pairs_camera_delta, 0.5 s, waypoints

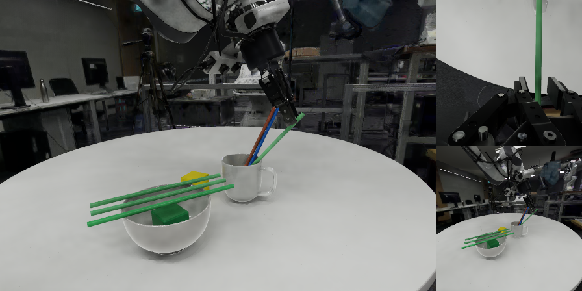R 144 -56 526, 42 91 6, 43 -25 87, 30. Camera 300, -4 -96 -28

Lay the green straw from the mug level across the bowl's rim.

position x=+8 y=+6 z=+2 rotation rx=+0.9 ry=-0.1 rz=+0.0 grip=-22
